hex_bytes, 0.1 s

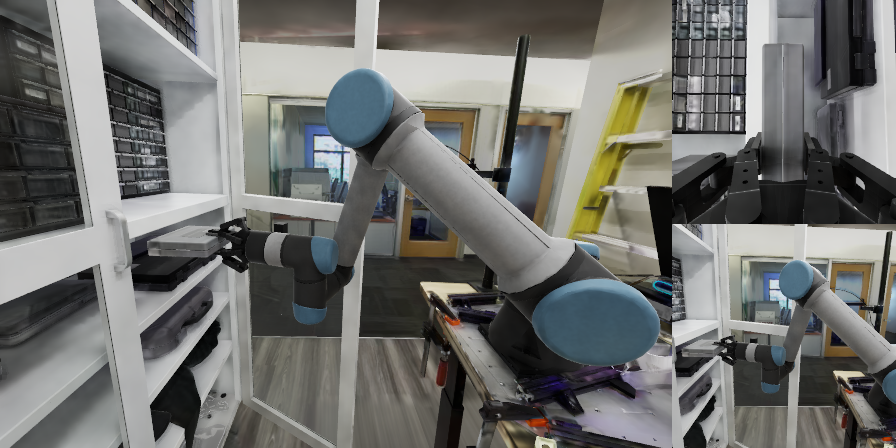R -288 181 592, -96 1 27, 1 100 0, 31. Camera 371, 1 21 98, 100 -4 0

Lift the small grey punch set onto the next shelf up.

82F6D8817800800800FFD
